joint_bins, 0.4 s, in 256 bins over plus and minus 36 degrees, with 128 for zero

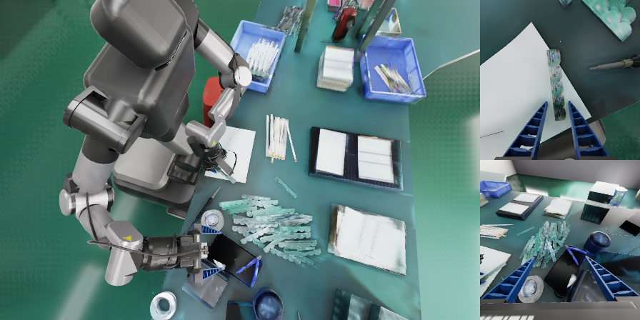R joints 19 -37 -44 -118 96 -70 49, 335 -415 254, 75 30 -59, 39 -92 2, 101. L joints -56 10 -87 -101 33 84 10, 194 -74 21, 20 -9 -98, -43 -90 -1, 40. Camera 404 -400 1038, -11 36 -93, 95 30 0

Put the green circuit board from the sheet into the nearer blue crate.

128 128 128 128 128 128 128 255 129 127 127 132 128 125 130 0
